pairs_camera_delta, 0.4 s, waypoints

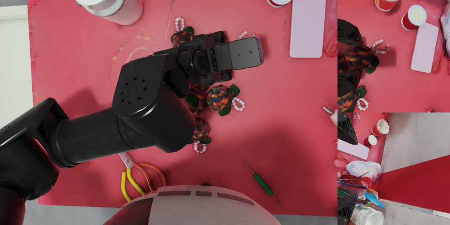R 396 -70 570, -12 -87 48, 97 -22 -15, 92. L 126 -123 806, 49 -21 85, 19 97 13, 44. Camera 870, -12 15 -98

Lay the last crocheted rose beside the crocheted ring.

L: position x=+4 y=-6 z=+30 rotation rx=-0.2 ry=+0.0 rz=-0.1 grip=-21
